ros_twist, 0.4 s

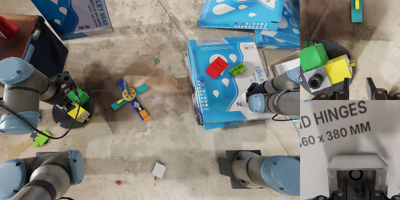R 359 -556 134, 2 7 -100, -99 16 -1, 27. L 282 355 292, 2 -2 -100, -82 -57 0, 28. Camera 75 7 945, 33 -1 -94, -1 -100 1

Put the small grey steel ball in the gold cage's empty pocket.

right_twist: {linear: {x: -0.001, y: 0.000, z: 0.000}, angular: {x: 0.00, y: -0.01, z: 0.00}}
right_gripper: {position: 0.000}
left_twist: {linear: {x: 0.000, y: 0.000, z: 0.000}, angular: {x: 0.00, y: 0.00, z: 0.00}}
left_gripper: {position: 0.028}
